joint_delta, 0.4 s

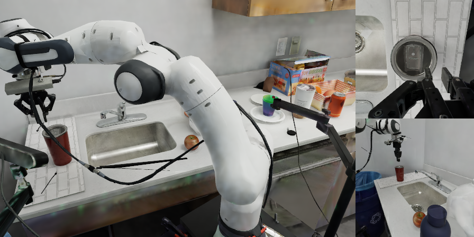R joints 29 39 1 -59 -2 97 44, 646 368 204, 0 0 -100, 22 97 0, 22. Camera -328 443 675, 71 -50 -49, -58 -82 -1

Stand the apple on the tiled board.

R499509500525501482498499
